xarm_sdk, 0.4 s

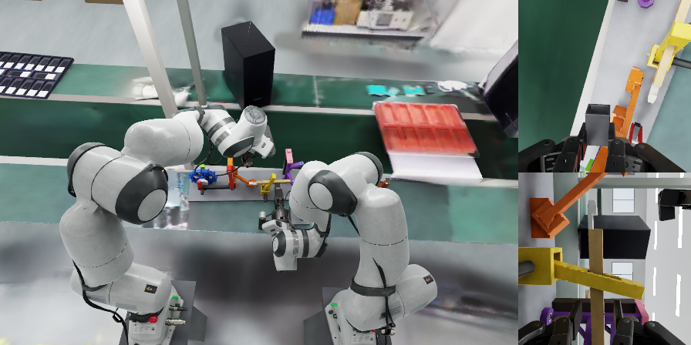R 466 -75 110, 99 11 1, -1 1 100, 38. L 535 71 210, 20 12 -97, -93 -28 -22, 24. Camera -132 6 1185, 53 0 -85, 4 -100 2
right.set_servo_cartesian([465.9, -75.4, 109.9, 89.5, 0.5, 96.5])
right.set_gripper_position(362)
left.set_servo_cartesian([535.2, 71.0, 210.4, -167.1, 3.5, -72.5])
left.set_gripper_position(228)

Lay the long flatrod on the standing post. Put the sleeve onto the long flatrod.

right.set_servo_cartesian([412.2, -114.3, 146.3, 92.1, 8.1, 88.4])
left.set_servo_cartesian([535.2, 70.9, 210.5, -167.1, 3.5, -72.6])
left.set_gripper_position(0)
